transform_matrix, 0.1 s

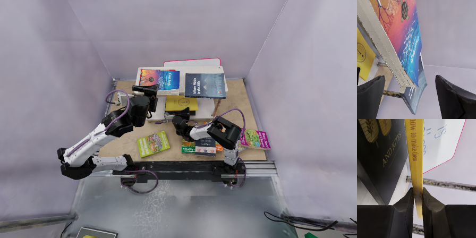R 356 -55 139, 98 -3 -19, 19 -1 98, 9. L 262 109 422, 97 -6 -25, 24 -17 96, 73. Camera -176 -3 952, 49 1 -87, 0 -100 -1
right matrix: 0.033 0.193 0.981 0.356 0.999 -0.006 -0.033 -0.055 -0.001 0.981 -0.193 0.139; gripper: 0.009
left matrix: 0.097 0.241 0.966 0.262 0.983 -0.173 -0.055 0.109 0.154 0.955 -0.253 0.422; gripper: 0.073

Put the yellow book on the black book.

right matrix: 0.001 0.185 0.983 0.358 1.000 0.001 -0.001 -0.050 -0.001 0.983 -0.185 0.124; gripper: 0.000
left matrix: 0.052 0.229 0.972 0.263 0.990 -0.139 -0.020 0.106 0.131 0.963 -0.234 0.429; gripper: 0.074
